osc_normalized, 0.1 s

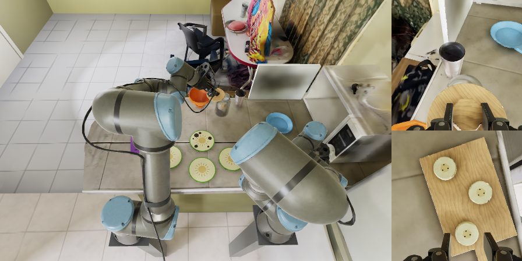R 250 -455 54, -3 -17 -98, -99 17 0, 41. L 621 -77 190, 21 -67 -71, -95 -30 0, 34. Camera -191 47 997, 57 -2 -82, -1 -100 1

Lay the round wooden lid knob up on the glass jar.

[0.000, 0.000, 0.000, 0.000, 0.000, 0.000, 0.05, 0.011, -0.034, -0.003, 0.000, 0.000, 0.000, 1.00]
